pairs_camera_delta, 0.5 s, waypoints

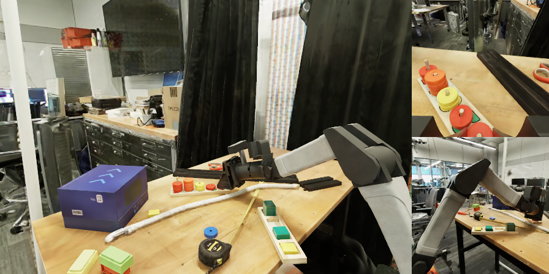R 62 177 835, -75 18 63, 60 -20 77, 32. Camera 393, -2 -97 -23

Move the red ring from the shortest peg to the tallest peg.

position x=+2 y=-53 z=-20 rotation rx=+4.5 ry=-0.7 rz=+2.3 grip=-13
